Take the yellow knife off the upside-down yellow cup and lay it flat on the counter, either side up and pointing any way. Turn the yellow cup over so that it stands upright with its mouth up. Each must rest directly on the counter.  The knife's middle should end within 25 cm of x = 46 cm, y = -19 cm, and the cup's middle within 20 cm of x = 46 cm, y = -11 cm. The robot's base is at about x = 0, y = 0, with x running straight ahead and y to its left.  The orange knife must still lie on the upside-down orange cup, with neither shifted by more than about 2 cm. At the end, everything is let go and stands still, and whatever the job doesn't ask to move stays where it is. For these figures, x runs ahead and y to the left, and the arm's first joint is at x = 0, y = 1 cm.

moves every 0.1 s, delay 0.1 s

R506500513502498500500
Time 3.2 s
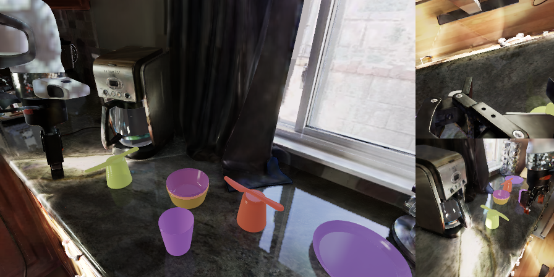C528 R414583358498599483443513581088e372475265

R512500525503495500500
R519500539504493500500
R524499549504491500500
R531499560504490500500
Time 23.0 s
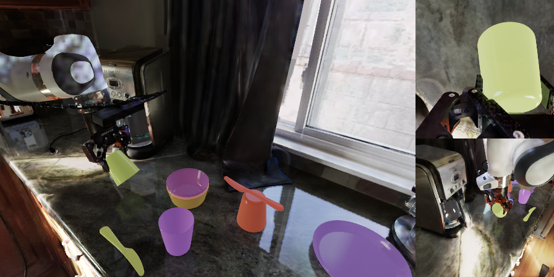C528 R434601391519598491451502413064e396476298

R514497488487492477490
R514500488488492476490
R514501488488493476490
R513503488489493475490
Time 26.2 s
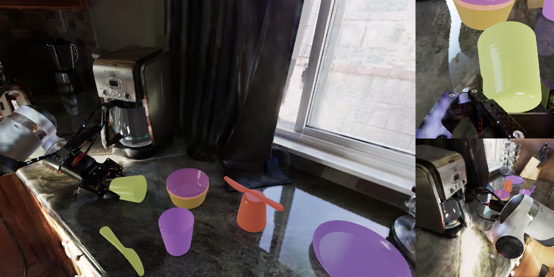C528 R442615381586548484482500402064e393486321

R501501501500501499524
R500500500500501499524
R500500500500501499524
R500498501500501499516
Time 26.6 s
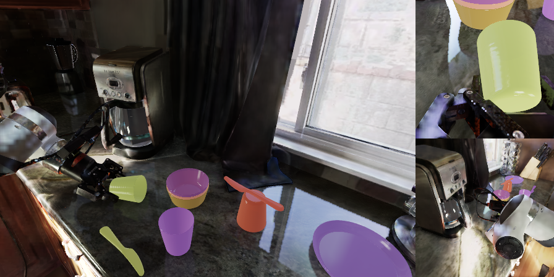C528 R441616380586548484482500402077e393487321

R499493502501501504507
R498490503502501508500
R497486503503501515500
R498482500504501520500
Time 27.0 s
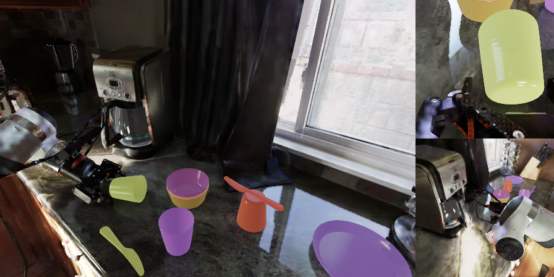C528 R440618382584552485483500402088e393487321

R500478496504501524500
R502475492504501526500
R503476490504501527500
R504478489505500528500
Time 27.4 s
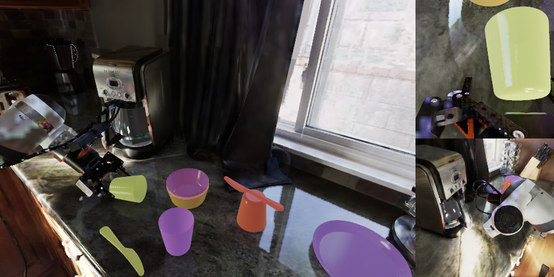C528 R439617384570570487481500402088e395482313

R505481489505499528500
R506483489505499527500
R506485490506499527500
R506486491506499527500
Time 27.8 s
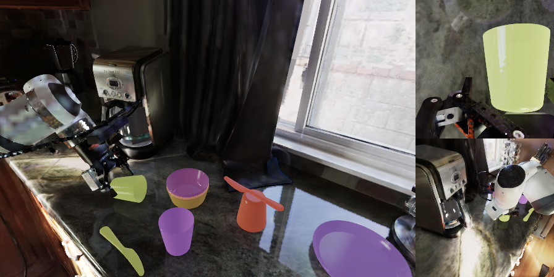C528 R441614383548587490480499402088e397478303

R506487492506498527500
R507487493507498527500
R506488494507498526500
R506488495507498526500
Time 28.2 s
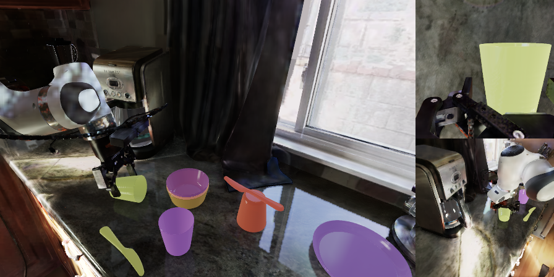C528 R443614381521598494479498402088e399477298

R506488496508498526500
R507488499508498526500
R507488499507497526500
R507489501507497527500
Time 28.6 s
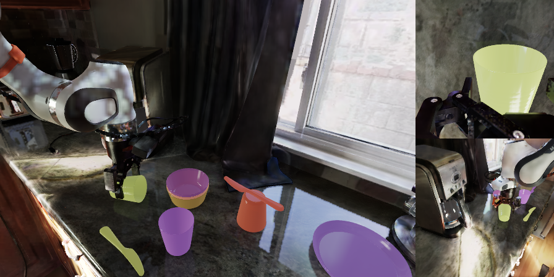C528 R444613379495600500479499402088e401477297

R506492504507497526500
R506494505507497525500
R504498507506497521500
R501500508506498517500
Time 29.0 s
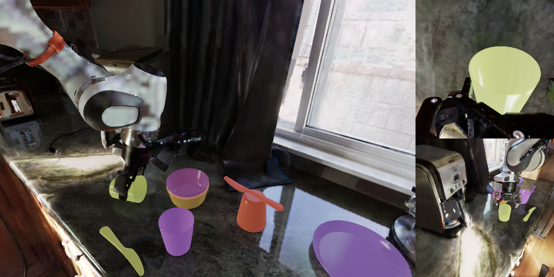C528 R446612378471596505479498402088e405478300

R498502509505498512500
R496501509504498508500
R495500508504498505500
R495498508504498504500
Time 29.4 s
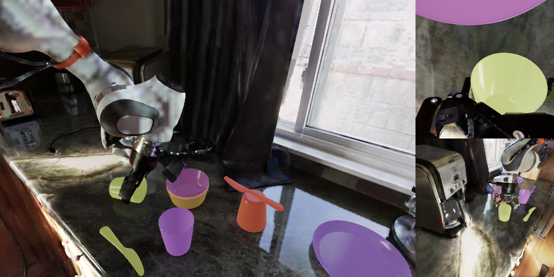C528 R446616378462592506479497402088e409481304

R494497508504498504500
R495494508504498503500
R496493508504498503500
R497491509504498502500
